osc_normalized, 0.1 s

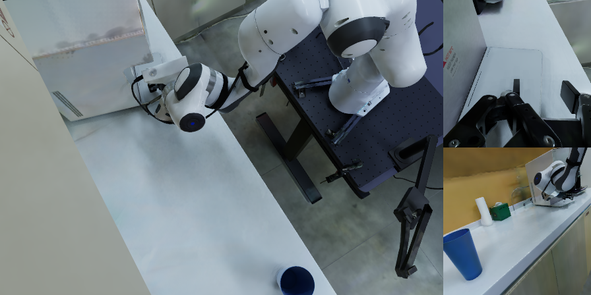R 552 -355 49, -8 -82 -56, -99 13 -7, 54. Camera 674 239 1082, -14 -25 -96, -86 50 0

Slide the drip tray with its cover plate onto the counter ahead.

[0.000, -0.003, 0.000, 0.000, 0.000, 0.000, -0.21]
